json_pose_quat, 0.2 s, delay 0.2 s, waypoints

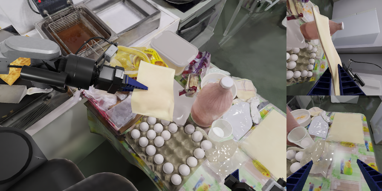R 438 -226 169, 80 12 -59, 13 -99 -1, 103. L 351 201 351, 68 -65 -35, 10 -39 92, 15. Camera 153 -3 821, 33 35 -88, 73 -69 0
{"right": {"position": [0.438, -0.226, 0.169], "rotation": [0.036, -0.890, -0.058, -0.451], "gripper": 0.103}, "left": {"position": [0.351, 0.201, 0.351], "rotation": [0.499, 0.785, 0.240, 0.278], "gripper": 0.015}}

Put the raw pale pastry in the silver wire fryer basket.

{"left": {"position": [0.361, 0.316, 0.385], "rotation": [0.454, 0.758, 0.329, 0.334], "gripper": 0.013}}
